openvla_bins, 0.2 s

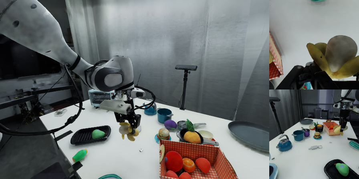R -30 199 535, 7 96 26, -84 -8 53, 54. Camera 515, -7 -96 -29

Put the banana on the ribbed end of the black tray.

112 129 137 127 119 127 44
